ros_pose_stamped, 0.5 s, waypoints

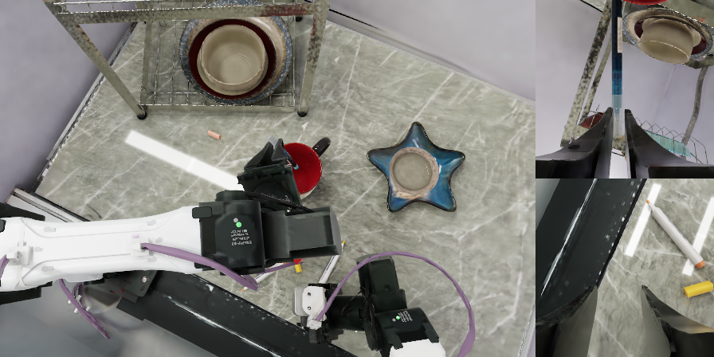R 87 -96 63, -41 76 -50, 91 41 -11, 46. L 307 61 253, 71 13 -69, -47 82 -33, 13. Camera 153 -3 777, 20 11 -97, 43 -90 -1
right_pose: {position: {x: 0.0870, y: -0.0958, z: 0.0634}, orientation: {x: -0.494, y: -0.713, z: -0.227, w: 0.443}}
right_gripper: {position: 0.0458}
left_pose: {position: {x: 0.3070, y: 0.0610, z: 0.2526}, orientation: {x: -0.298, y: 0.870, z: -0.058, w: 0.387}}
left_gripper: {position: 0.0130}

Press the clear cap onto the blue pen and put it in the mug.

right_pose: {position: {x: 0.0869, y: -0.0959, z: 0.0633}, orientation: {x: -0.494, y: -0.713, z: -0.227, w: 0.443}}
right_gripper: {position: 0.0448}
left_pose: {position: {x: 0.3148, y: 0.0439, z: 0.2088}, orientation: {x: -0.293, y: 0.887, z: -0.048, w: 0.354}}
left_gripper: {position: 0.0000}
